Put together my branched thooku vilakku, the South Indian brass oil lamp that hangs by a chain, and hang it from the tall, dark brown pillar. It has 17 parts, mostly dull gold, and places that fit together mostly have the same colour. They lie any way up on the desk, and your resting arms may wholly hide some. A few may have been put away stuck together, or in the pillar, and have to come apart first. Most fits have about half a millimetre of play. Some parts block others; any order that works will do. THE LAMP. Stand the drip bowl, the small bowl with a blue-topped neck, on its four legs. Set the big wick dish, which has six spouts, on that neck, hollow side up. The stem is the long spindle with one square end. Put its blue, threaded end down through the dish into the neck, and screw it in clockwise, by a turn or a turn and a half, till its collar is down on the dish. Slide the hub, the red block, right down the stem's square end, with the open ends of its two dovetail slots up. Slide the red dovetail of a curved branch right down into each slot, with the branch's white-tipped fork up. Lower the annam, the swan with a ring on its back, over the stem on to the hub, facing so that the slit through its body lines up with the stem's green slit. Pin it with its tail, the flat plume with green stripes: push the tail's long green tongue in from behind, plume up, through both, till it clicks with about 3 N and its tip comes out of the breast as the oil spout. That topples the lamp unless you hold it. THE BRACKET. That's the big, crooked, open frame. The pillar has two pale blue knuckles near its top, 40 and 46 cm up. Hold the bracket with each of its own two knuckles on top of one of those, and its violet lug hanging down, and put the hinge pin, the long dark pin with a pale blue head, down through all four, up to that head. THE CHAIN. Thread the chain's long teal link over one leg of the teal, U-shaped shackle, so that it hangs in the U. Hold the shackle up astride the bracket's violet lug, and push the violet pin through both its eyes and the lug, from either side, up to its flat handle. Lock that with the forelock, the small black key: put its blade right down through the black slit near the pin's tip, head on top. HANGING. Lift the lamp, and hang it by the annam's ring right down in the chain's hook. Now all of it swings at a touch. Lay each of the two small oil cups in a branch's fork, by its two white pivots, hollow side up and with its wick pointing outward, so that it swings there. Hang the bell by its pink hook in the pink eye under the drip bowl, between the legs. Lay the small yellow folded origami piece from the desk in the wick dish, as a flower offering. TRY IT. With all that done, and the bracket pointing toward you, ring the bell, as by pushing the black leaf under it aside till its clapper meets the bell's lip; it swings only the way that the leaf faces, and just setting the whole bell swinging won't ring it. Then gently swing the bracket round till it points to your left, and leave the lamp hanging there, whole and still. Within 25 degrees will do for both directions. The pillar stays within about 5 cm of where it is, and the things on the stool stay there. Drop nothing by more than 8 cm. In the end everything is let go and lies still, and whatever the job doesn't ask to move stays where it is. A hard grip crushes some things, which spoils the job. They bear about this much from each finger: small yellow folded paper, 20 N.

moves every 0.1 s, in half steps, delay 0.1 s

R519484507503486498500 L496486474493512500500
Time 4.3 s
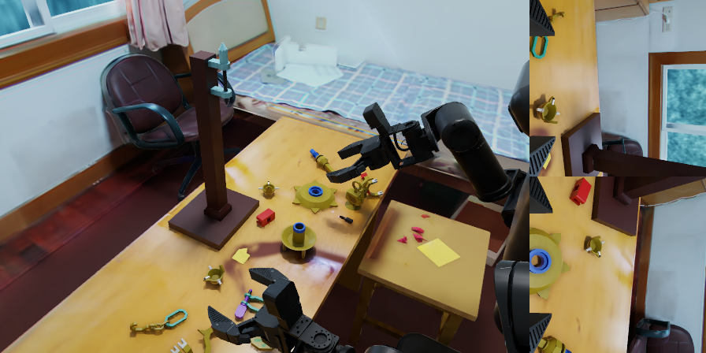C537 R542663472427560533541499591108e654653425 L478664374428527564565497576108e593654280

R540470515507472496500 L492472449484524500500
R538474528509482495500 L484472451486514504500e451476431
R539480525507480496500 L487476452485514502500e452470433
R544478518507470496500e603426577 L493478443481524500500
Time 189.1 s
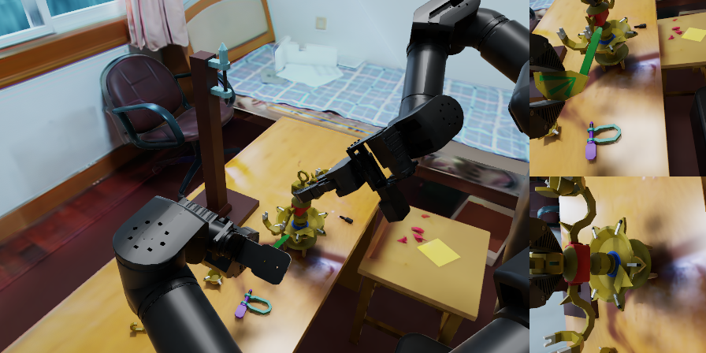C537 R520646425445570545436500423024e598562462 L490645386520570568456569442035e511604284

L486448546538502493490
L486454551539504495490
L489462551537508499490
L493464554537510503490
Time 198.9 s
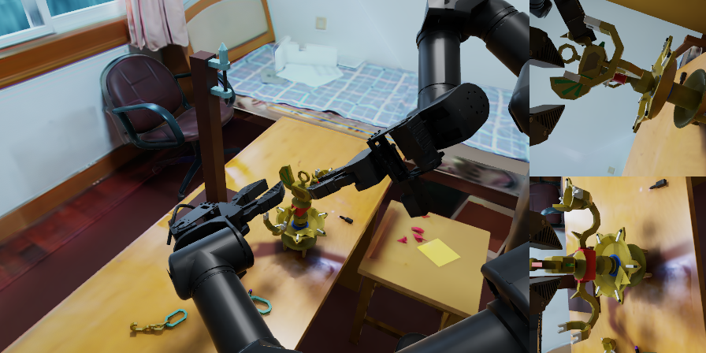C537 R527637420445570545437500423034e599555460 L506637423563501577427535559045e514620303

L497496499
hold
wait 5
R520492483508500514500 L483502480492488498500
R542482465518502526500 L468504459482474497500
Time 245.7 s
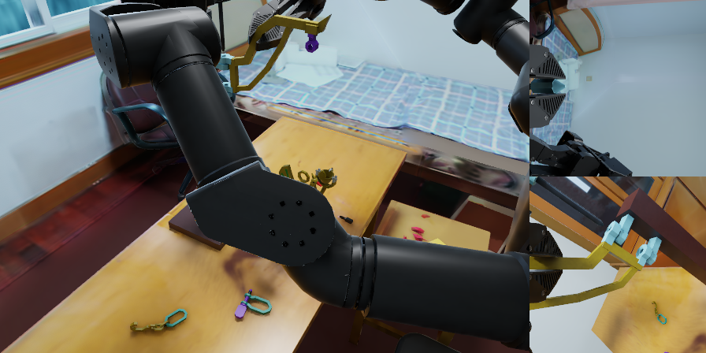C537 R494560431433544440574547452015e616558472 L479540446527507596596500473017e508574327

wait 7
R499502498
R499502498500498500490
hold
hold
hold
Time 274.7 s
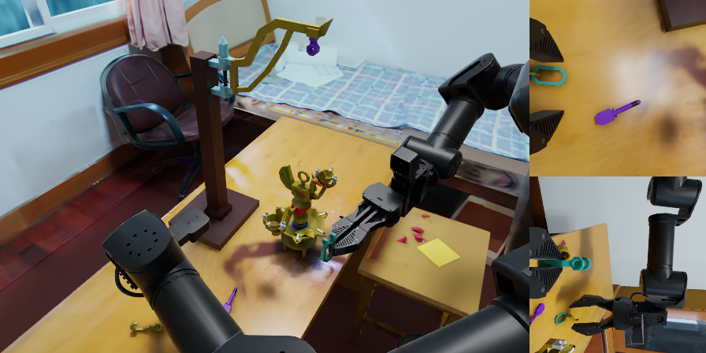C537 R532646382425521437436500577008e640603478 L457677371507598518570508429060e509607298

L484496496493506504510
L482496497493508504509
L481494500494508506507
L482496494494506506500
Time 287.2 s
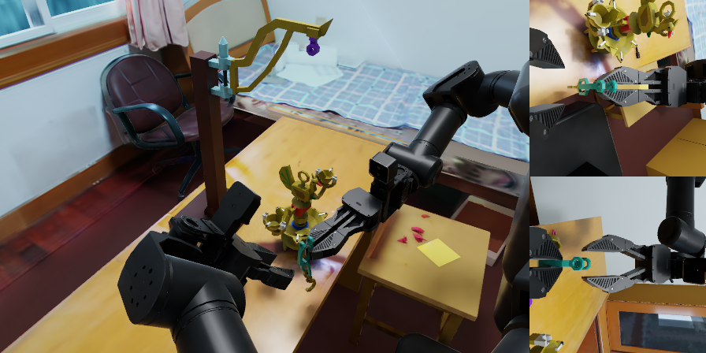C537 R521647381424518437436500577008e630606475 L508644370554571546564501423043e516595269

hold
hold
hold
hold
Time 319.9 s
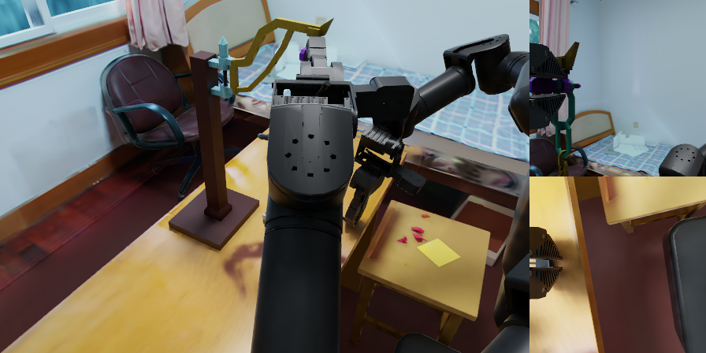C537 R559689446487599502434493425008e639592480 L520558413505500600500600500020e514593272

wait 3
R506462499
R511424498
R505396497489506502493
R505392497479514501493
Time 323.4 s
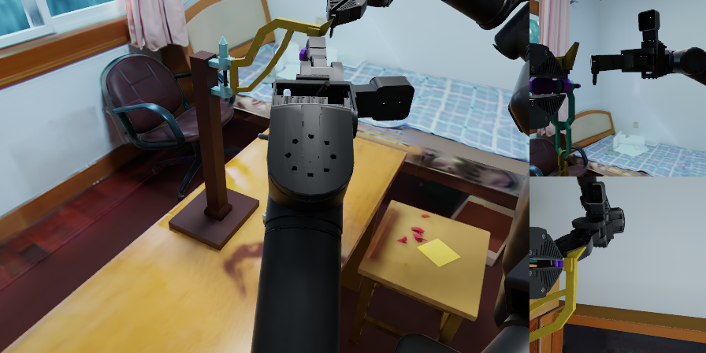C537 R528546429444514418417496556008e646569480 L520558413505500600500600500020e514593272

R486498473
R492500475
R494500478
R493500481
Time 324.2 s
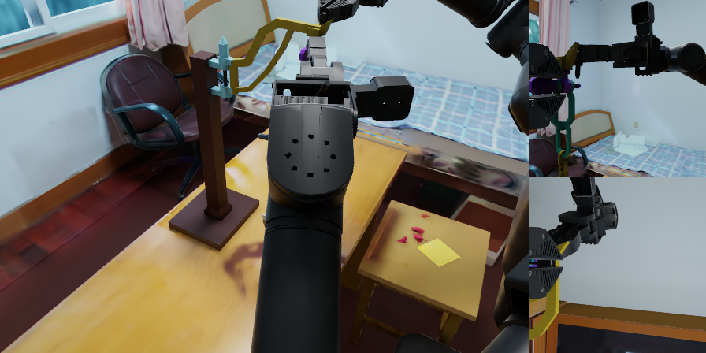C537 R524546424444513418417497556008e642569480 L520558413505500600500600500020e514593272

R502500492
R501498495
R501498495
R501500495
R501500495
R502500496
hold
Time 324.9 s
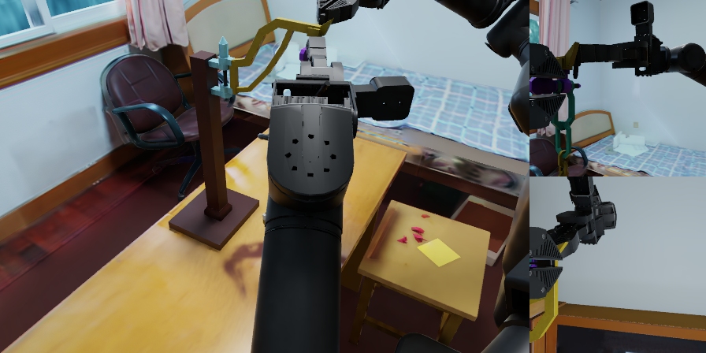C537 R524546423444513418417497556008e641568480 L520558413505500600500600500020e514593272

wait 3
R498502497507500496493
R494508494511502491493
R497502495507502496493
hold
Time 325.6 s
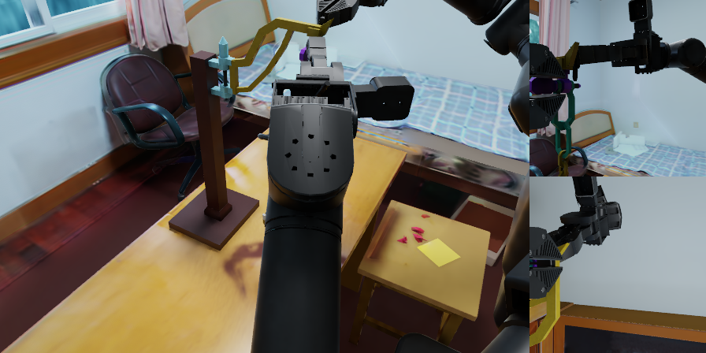C537 R523547421444519419417497556008e640567480 L520558413505500600500600500020e514593272

hold
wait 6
R499500503497502499493
R499502503496502498493
R500504500496500498505
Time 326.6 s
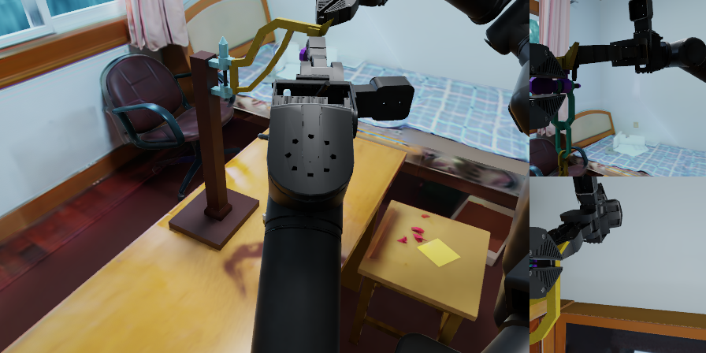C537 R523547422444518419418498557008e641567480 L520558413505500600500600500020e514593272

R500508500
R500510500499500498507
R500510500
R500510500
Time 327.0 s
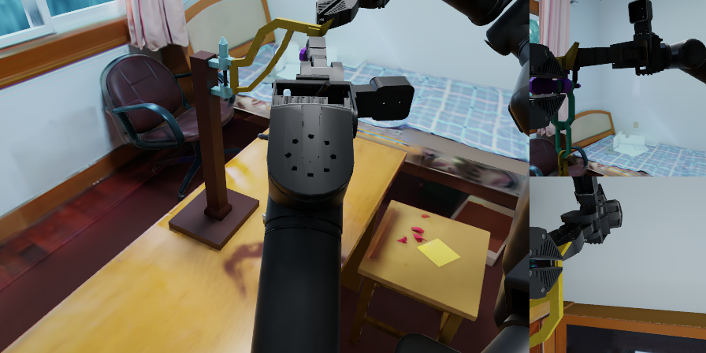C537 R523549422444518419418499557008e641568480 L520558413505500600500600500020e514593272

R498512501
R498514501
R499516503
R501514502
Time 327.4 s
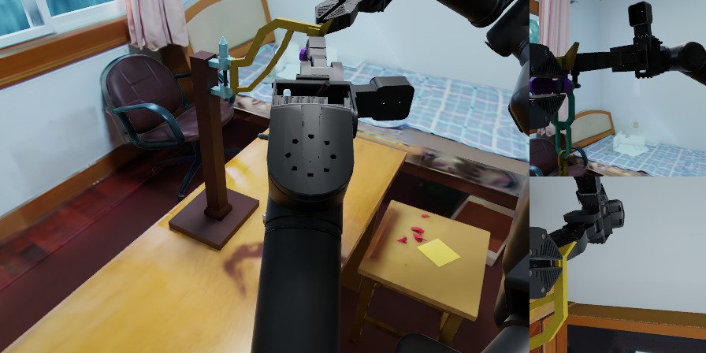C537 R523551422444518419418499557008e642568480 L520558413505500600500600500020e514593272

R501516502
R499518503
R499514503
R499508503
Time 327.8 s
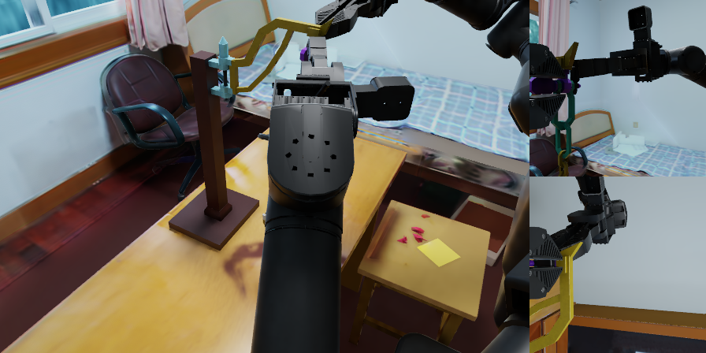C537 R524553422444518419418499557008e642569480 L521558413505500600500600500020e514593272

R499504503
R499504503
R499504503
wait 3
R498502501500502500514 L499500498500500500514
R498502501500502500514 L499500498500500500514
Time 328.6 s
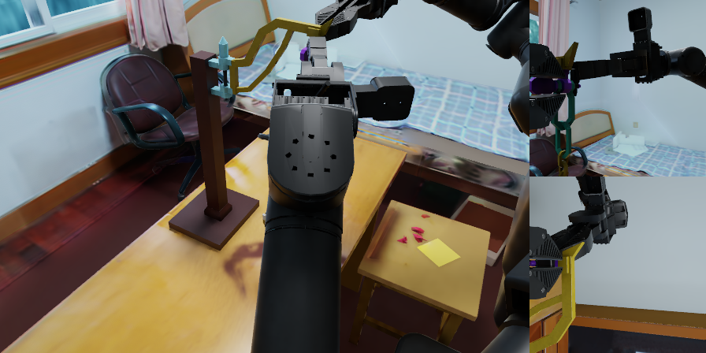C537 R523553423443518420418499558011e642570480 L520558413505500600500600500022e514593272

R501500497500500500510 L502500499500500500511
R501496495 L504500500500500500505
R500496496 L504500500
R501496497
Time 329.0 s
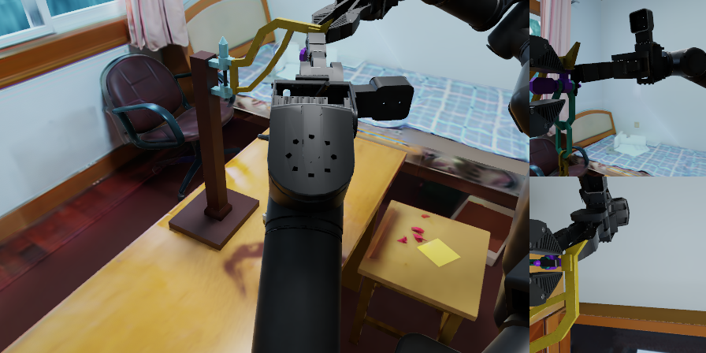C537 R523554423443518420418500558021e643570480 L520558413504500600500600500033e515593271

R501496497
R501496497
R509494511 L501500486
R517492525 L498500471
R519492535 L497502464
R517492532 L497502469
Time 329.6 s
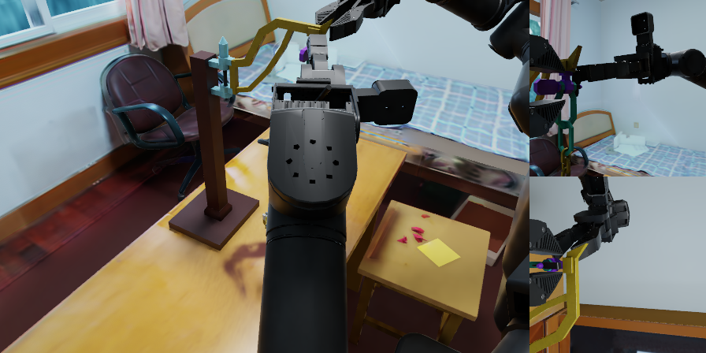C537 R526553425444518419418500557021e645570480 L520558408504500600500600500033e517591267

R516494526 L499502475
R513494520 L499502479
R509496518 L500502484
R508496516 L499502487
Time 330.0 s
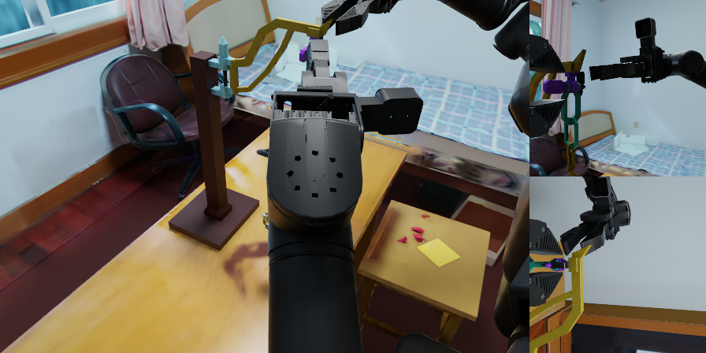C537 R529552429444518419418500557021e647570480 L520558404504500600500600500033e520589261

R508496516 L499502487
R508496516 L499502487
R508496516 L499502487
R505496511 L500502493
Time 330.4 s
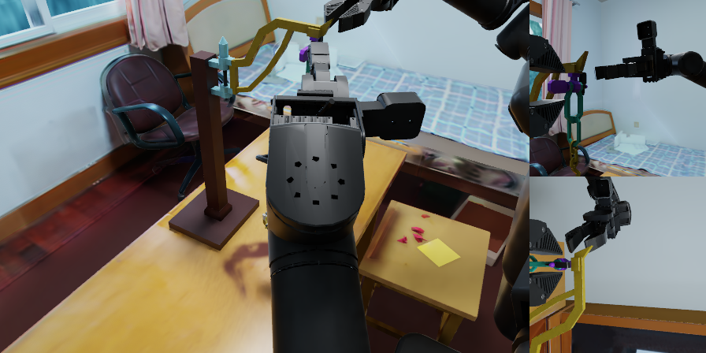C537 R530552432444518419418500557021e648570480 L520558401504500600500600500033e522588259

R501498506
hold
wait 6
R510528505503504498500 L507528503508496486506
R521556508506510494500 L513556506514490473506
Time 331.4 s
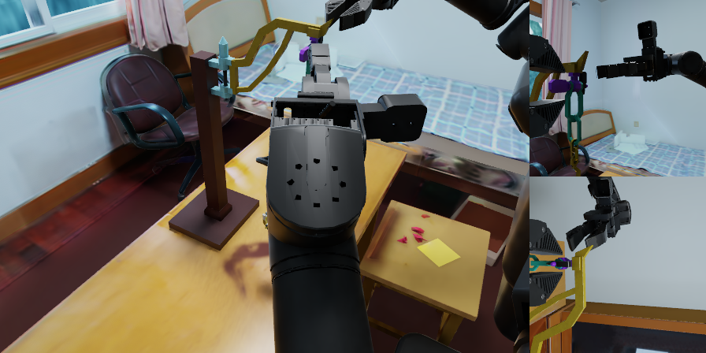C537 R532554433441520421420499559021e651571480 L520560401501494600506600506035e525587256

R515544505504506495500 L512558504505494481505
R515546502503506493500 L516556504505494481508
R519562505505510492500 L512560504514488473507
R516546504504506495500 L516554504507494481505
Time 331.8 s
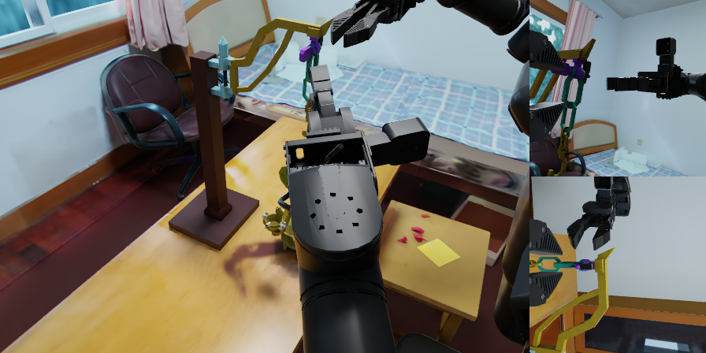C537 R535563434438524425423500564021e658573479 L522569402494487599520597514043e528587253

R515546502504506495500 L516556504506494480508
R519560505505510492500 L512560504514488473507
R516548504503506493500 L516554504506494480505
R516548504503506493500 L518554503506496480507
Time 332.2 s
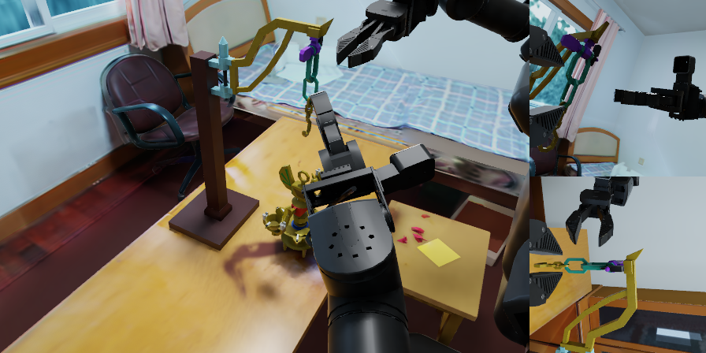C537 R538572436435528429426500568021e665575478 L525580402486482597533592522049e528590253

R519560505506510494500 L514560503515490475506
R515546502504508495500 L515552505508494479500
R517546501503506493500 L516552507508494479500
R522560505505510492500 L513560506514490473500
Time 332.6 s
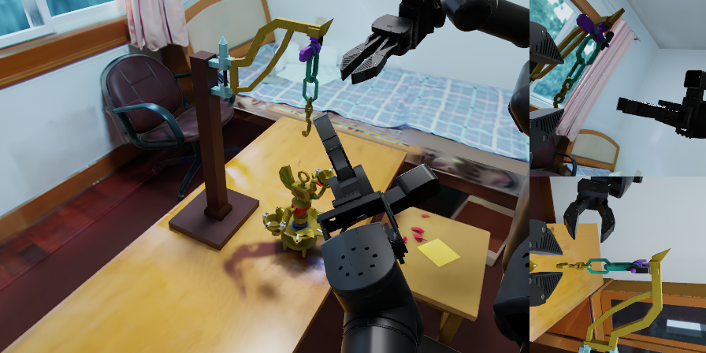C537 R541581437432533434430500572021e671577476 L526588403476475594543584533055e526597256

R516546504503506493500 L516554504506496480500
R515546502503506493500 L515552505506494480500
R519560505506510494500 L511560507514488473500
R517546501502506496500 L514552508508494479500e509564523
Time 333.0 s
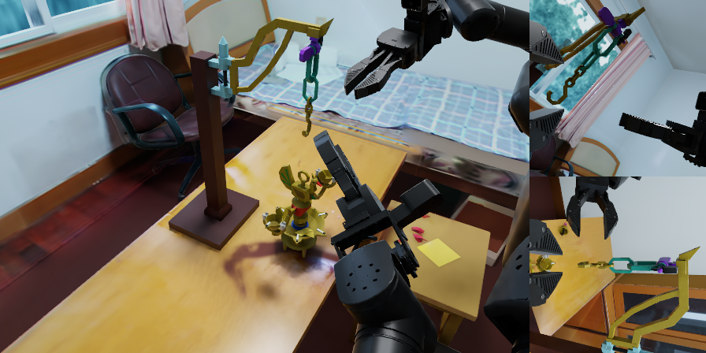C537 R545591438429538441436500577021e677578473 L529598404466471589554572544055e526608261

R517546501501506495500 L511554507508494479500e518566522
R522562505505510492500 L509560506515488475500
R517546501503506493500 L509554506506494480500
R507516496 L511554510508494479500
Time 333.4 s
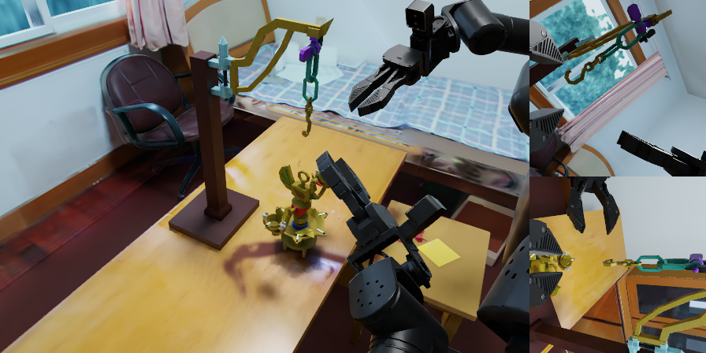C537 R548600439428542445439500580021e682580471 L530609405456470585562558553055e530624267

R501504497 L509560511517488473500
L511554510506494480500
L509554511506494480500
L507560512515490475500
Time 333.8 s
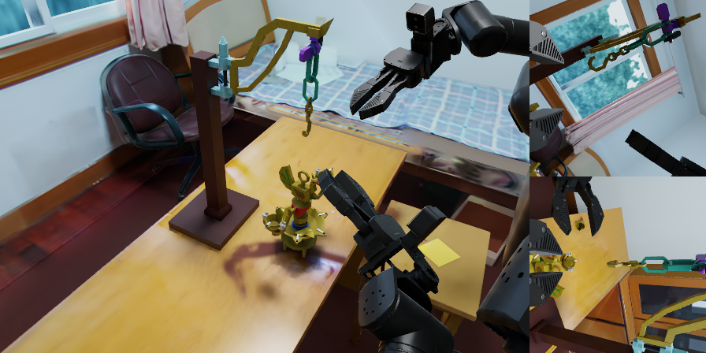C537 R548601439428542445439500579021e682580470 L531617407447470579566545561055e534633272

L509552511507494481500
L506552513507492481500
L503560517515488475500
L507554515507494481500e542540523
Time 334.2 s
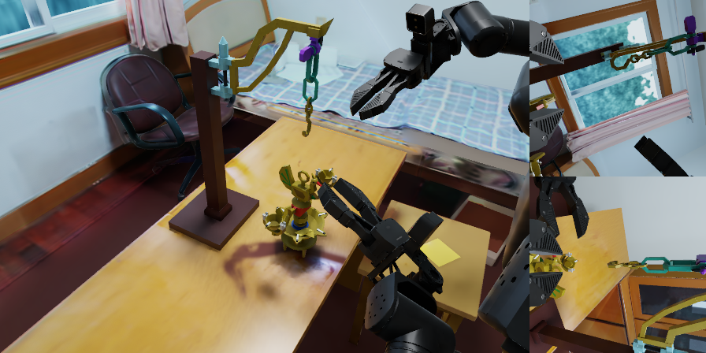C537 R548601439428542445439500579021e682580470 L532628409437473572567527569055e541642278

L506548513506494482500e542532519
L500544512511492479500
L504548514509492480500
L502530508504496491500
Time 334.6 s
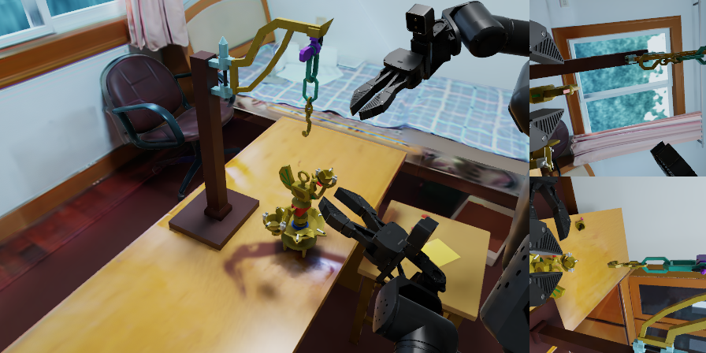C537 R548601439428542445439500579021e682580470 L533637412430477567566514574055e549649284

L504524507505498492507
L501526506505496490507
L502528508504496491506
L504520507505496492500
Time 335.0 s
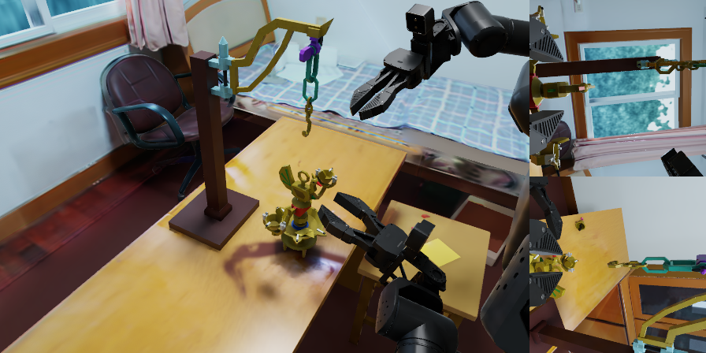C537 R548601439428542445439500579021e682580470 L533641413427479565565507576061e552652287

L503518505503498493500
L503518505503498493500
L503518505503498493500
L503516505503498493500
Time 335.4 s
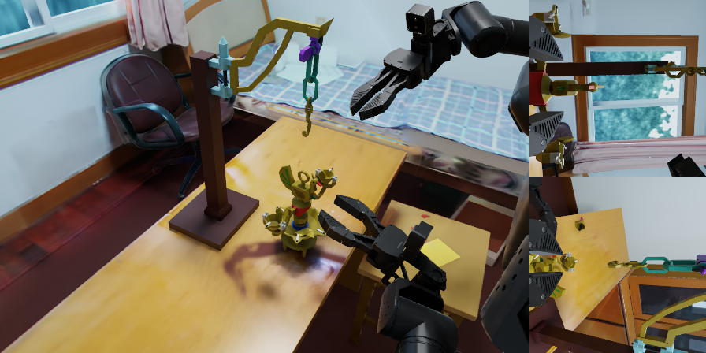C537 R548601439428542445439500579021e682580470 L534644414425481563564502577061e555653290

L502512503
L501506502
hold
hold
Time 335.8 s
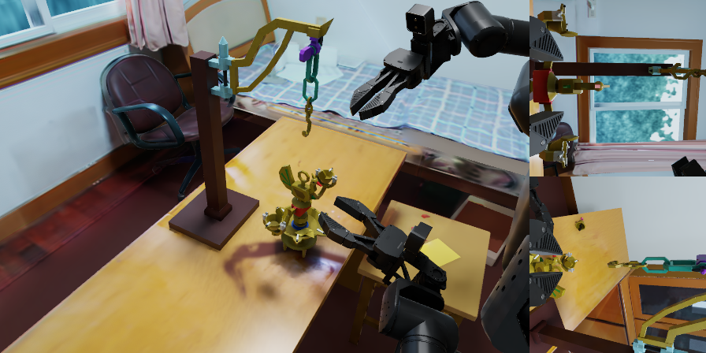C537 R548601439428542445439500579021e682580470 L534646414424482562563500578061e555654292

hold
L478496518500500500488
L456492536499500498488
L461488528501498502490
L468488524501500502486
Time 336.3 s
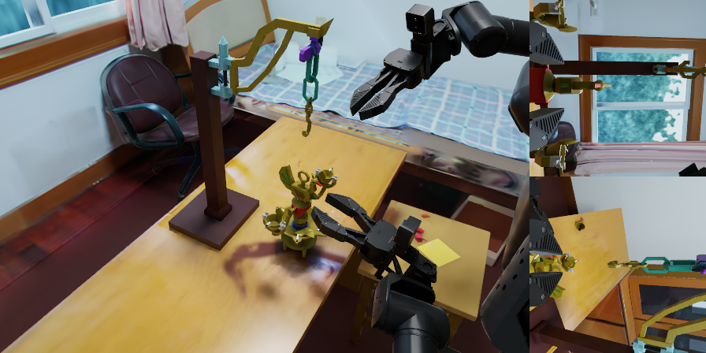C537 R548601439428542445439500579021e682580470 L528645419423482562563500578051e554654294

L467492527500500500489
L463486525501498502492
L477492516
L481494514
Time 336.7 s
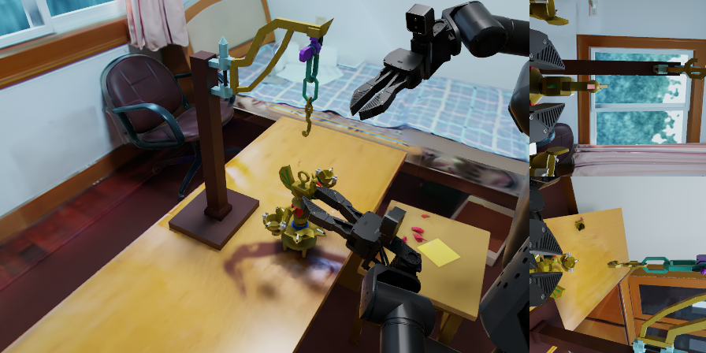C537 R548601439428542445439500579021e682580470 L523644423423482562563500578041e552654298

L483494515
L482494513
L487496510
L487494510e506502506
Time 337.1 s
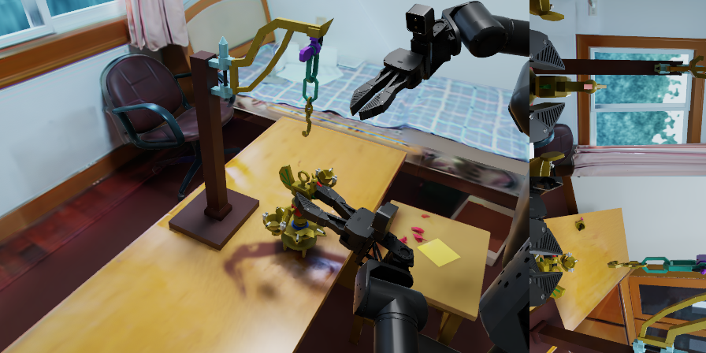C537 R548601439428542445439500579021e682580470 L520643426423482562563500578041e552654300

L488494512e506502506
L486496508
L490498506
L493496504501500502460
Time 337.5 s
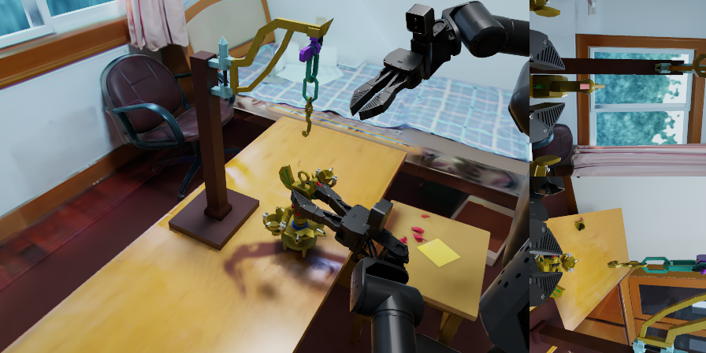C537 R548601439428542445439500579021e682580470 L518643427423482562563500578041e552654301

L498498504501500502460
L499496503500500500470
L498496501500500500477
L498496501500500500477
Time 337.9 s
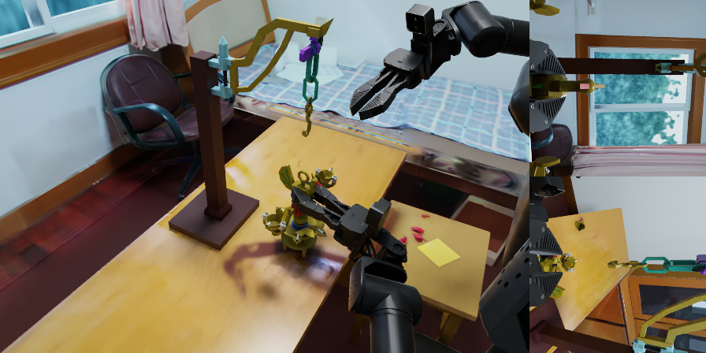C537 R548601439428542445439500579021e682580470 L518643427423483562563500578024e552654301

L498496501501500502477
hold
hold
hold
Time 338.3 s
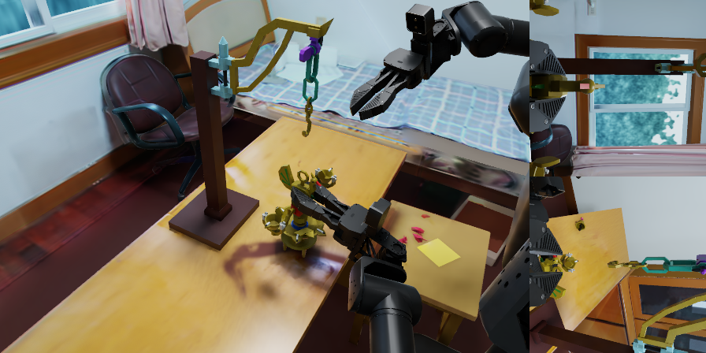C537 R548601439428542445439500579021e682580470 L517643428423482562563500578024e552654301

hold
L500486500
L500476500
L499454498
L499440498
L495432489
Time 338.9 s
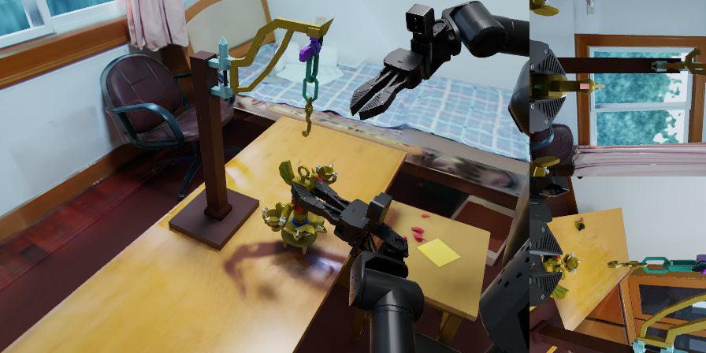C537 R548601439428542445439500579021e682580470 L518637428423483562563501578024e550653300

L492434479
L485438467
L483438461
L483440457e491490463
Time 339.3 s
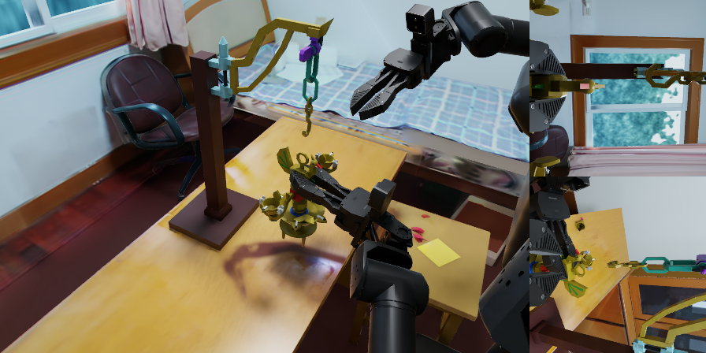C537 R548601439428542445439500579021e682580470 L515626422424483562563501578024e547651296

L482442455e495490461
L485446456505498501490
L486442457
L496442482
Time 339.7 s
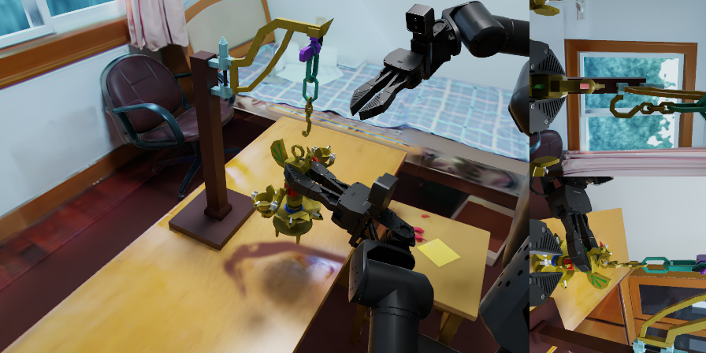C537 R548601439428542445439500579021e682580470 L512616414423482561563500578024e545649291

L507438503
L509458506
L503478501
L499494498
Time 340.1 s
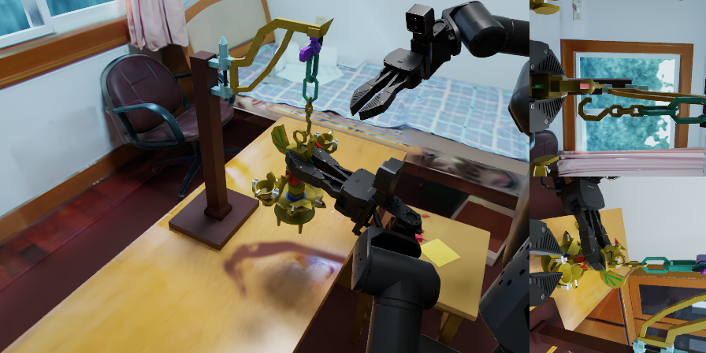C537 R548601439428542445439500579021e682580470 L513609415423481561563500578024e544649292

L499494498
L499494498
L499494498
L499494498
L501496497
